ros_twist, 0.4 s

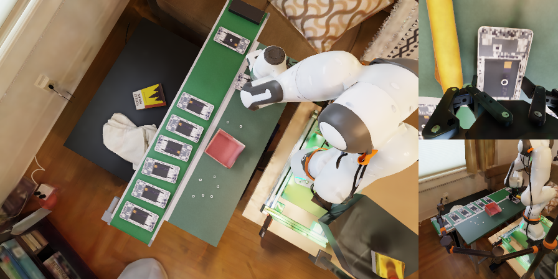R 385 -186 314, 2 0 -100, -14 99 -1, 80. Camera 374 217 1407, 5 -8 -100, -85 -52 0

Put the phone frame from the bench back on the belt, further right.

twist: {linear: {x: 0.109, y: -0.009, z: 0.042}, angular: {x: 0.00, y: 0.00, z: -0.02}}
gripper: {position: 0.039}
